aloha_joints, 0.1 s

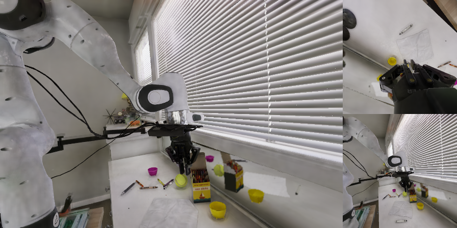R joints 4 -9 0 -145 -3 140 -33, 459 31 179, 6 -2 -100, -65 76 -6, 21. Camera 280 -531 420, 25 97 -6, 96 -25 -8
[0.076, -0.155, 0.000, -2.536, -0.055, 2.448, -0.578, 0.24]

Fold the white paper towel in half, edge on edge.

[0.075, -0.048, -0.020, -2.524, -0.053, 2.539, -0.707, 0.25]
